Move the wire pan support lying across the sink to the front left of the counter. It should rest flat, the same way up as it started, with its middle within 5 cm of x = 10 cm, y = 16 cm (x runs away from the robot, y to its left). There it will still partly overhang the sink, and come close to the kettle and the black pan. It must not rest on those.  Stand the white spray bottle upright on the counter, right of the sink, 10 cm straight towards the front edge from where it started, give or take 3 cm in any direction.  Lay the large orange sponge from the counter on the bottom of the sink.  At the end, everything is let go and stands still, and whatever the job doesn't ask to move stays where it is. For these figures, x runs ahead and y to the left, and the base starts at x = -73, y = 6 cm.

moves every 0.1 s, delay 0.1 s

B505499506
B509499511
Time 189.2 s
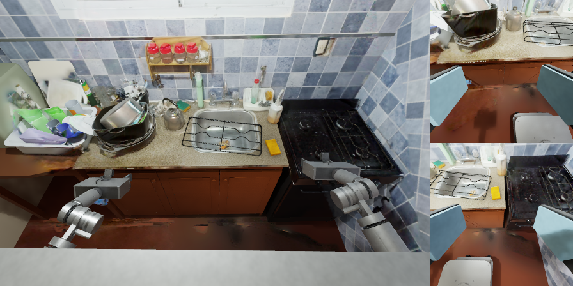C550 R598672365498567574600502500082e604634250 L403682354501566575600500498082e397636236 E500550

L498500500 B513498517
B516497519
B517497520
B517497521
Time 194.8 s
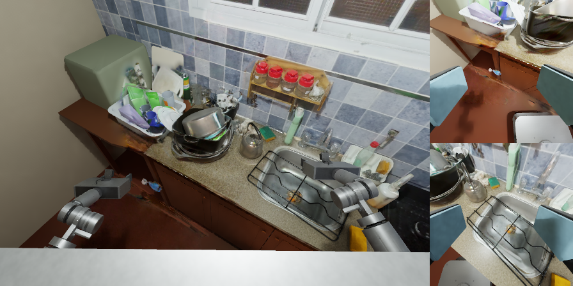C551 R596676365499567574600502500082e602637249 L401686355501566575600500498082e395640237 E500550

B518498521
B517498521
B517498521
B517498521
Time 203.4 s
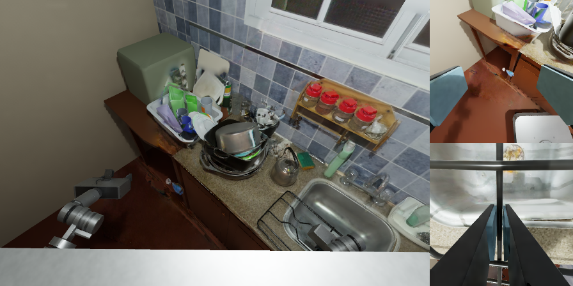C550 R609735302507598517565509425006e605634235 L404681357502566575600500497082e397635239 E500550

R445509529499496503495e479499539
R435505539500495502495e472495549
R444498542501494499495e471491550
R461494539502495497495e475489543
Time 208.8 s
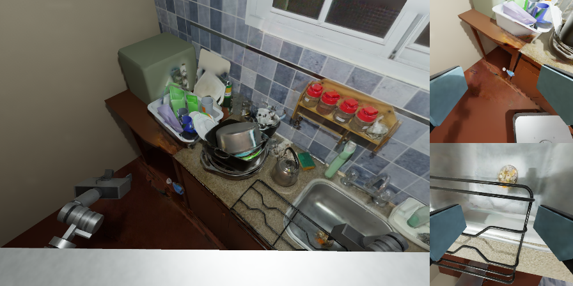C550 R628729303498598520577514437081e635623235 L404681357502566575600500497082e397635239 E500550

R578512399494498495500e523476449
R575501409495498494500e521473456
R563494429497498494500e516476467
R540493456498499495500e510484480
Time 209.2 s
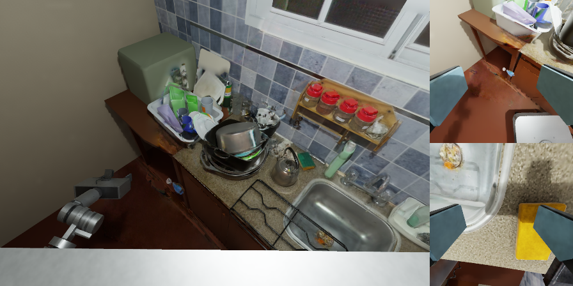C550 R661735259505599512580504440081e644614213 L404681357502566575600500497082e397635239 E500550

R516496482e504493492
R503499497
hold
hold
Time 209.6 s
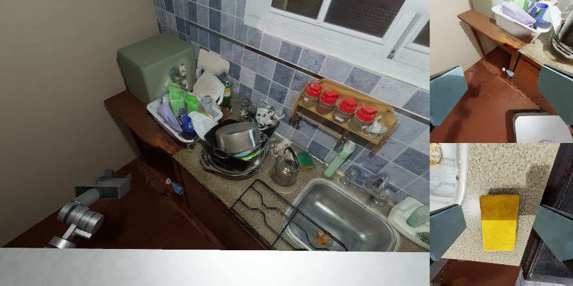C550 R669733251508599511580500440081e647610209 L404681357502566575600500497082e397635239 E500550

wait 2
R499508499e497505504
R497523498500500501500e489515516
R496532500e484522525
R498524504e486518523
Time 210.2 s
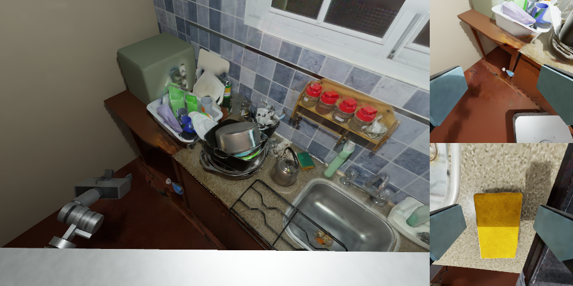C550 R668739250507599511580501440081e644613212 L404681357502566575600500497082e397635239 E500550

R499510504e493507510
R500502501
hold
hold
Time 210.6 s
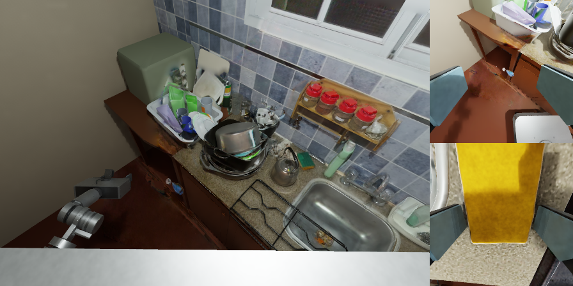C550 R667744251507599511580501440081e641618218 L404681357502566575600500497082e397635239 E500550

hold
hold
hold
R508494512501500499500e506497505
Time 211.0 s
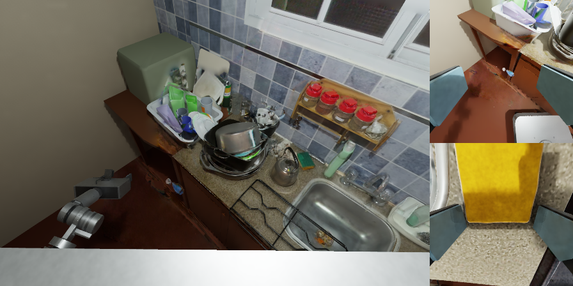C550 R667744251507599511580501440081e642617219 L404681357502566575600500497082e397635239 E500550

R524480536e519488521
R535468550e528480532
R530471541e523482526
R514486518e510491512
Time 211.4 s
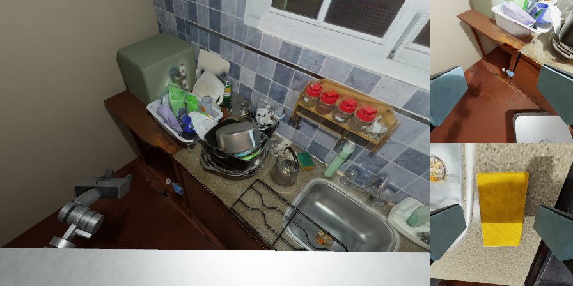C550 R677735265508599512580501440081e648613225 L404681357502566575600500497082e397635239 E500550

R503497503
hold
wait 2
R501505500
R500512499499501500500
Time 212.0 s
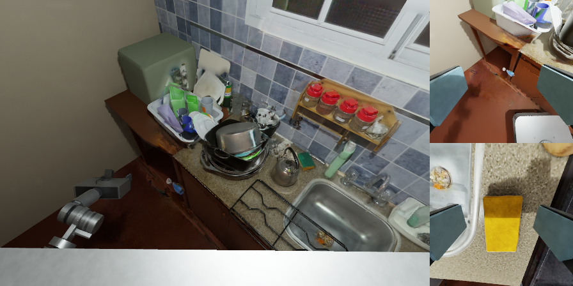C550 R680733267508599512580501440081e650611228 L404681357502566575600500497082e397635239 E500550

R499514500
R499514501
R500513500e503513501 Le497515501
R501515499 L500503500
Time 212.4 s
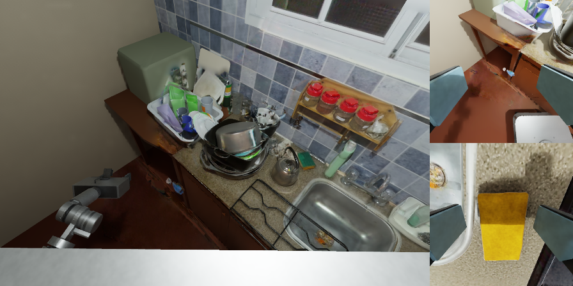C550 R679738267508599511579501439081e647615232 L404680357501566575600501498082e397636239 E500550

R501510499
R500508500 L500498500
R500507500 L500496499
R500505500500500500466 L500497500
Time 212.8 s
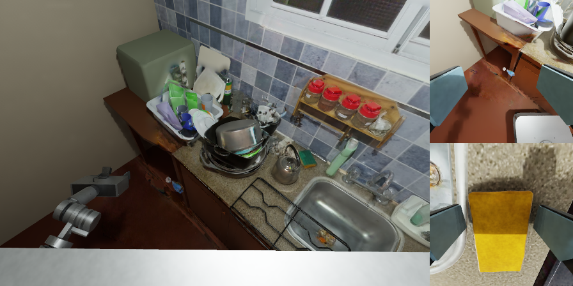C550 R680736266508599511580500440081e649613231 L404676355501566575600501498082e397635237 E500550

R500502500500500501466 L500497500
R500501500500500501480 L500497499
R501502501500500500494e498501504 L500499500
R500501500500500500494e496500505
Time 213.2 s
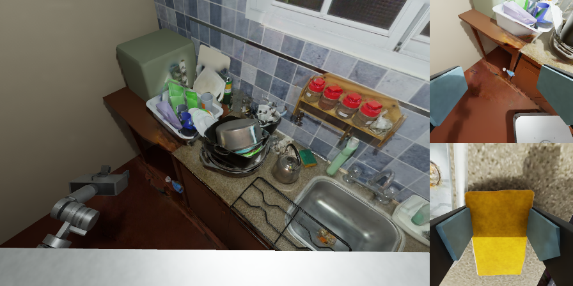C550 R680735267507599511580501440054e650612231 L404674355501566575600501498082e397634237 E500550

R500500500500500500494
R501495500500500500504e501495500
R500491500e506490497
R501490499500506500500e508488496
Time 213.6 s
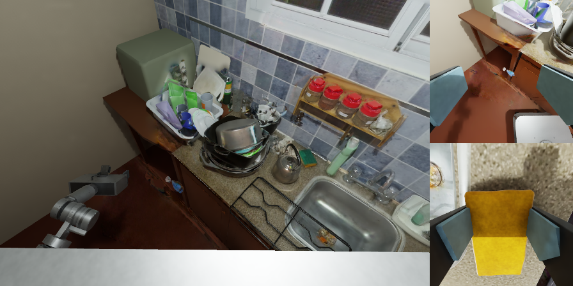C550 R680734267507599512580501440054e651611231 L404673355501566575600500498082e397634237 E500550

R501490498499513500500e507489497
R500490499499515500500
R500490499500515499500
R500491499500515500500
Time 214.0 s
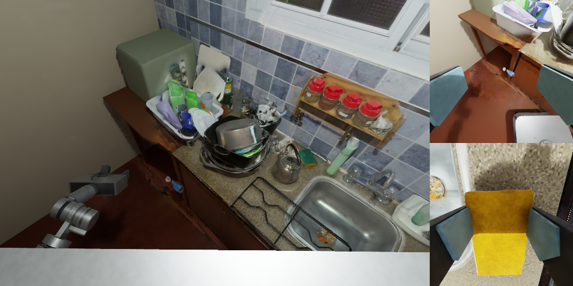C550 R680729267510599509567500426054e655606228 L404673355501566575600500498082e397634237 E500550

R500491498500514500500
R500495500500508500500
hold
hold
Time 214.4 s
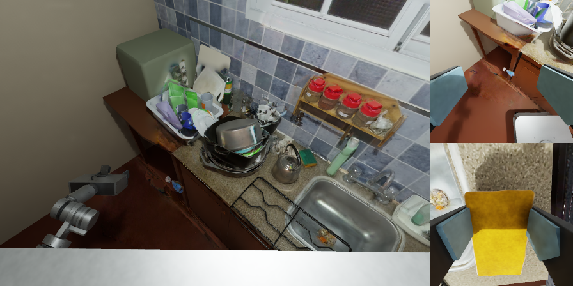C550 R680727266511599507555500417054e657604226 L404673355501566575600501498082e397634237 E500550

hold
hold
hold
hold
R499500504501502500500e499502500
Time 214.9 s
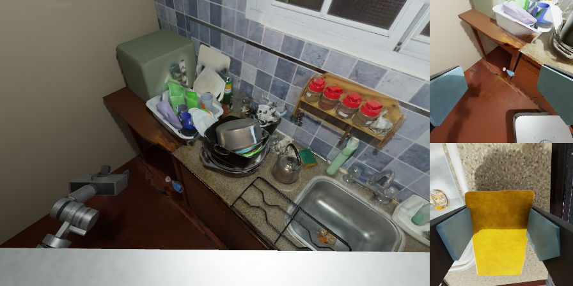C550 R680727266511599507555500416054e657605226 L404673355501566575600500498082e397634237 E500550

R499499516503506500500e496506502
R498498530506511500500e492511505
R497497542508516500500e487516508
R496495548509520501500e483521510
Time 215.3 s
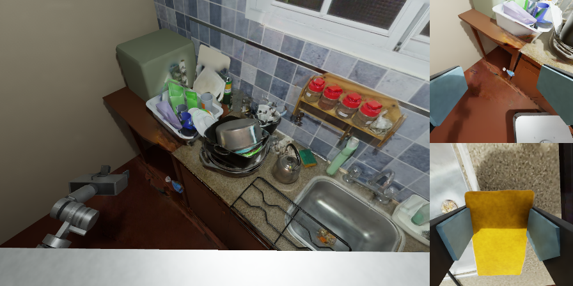C550 R680725275513599511544505411054e654607227 L404673355501566575600500498082e397634237 E500550

R495494550511525502500e479523512
R495495547511529503500e476524515
R493497540509531504500e472525518
R488500532507533505500e470524520
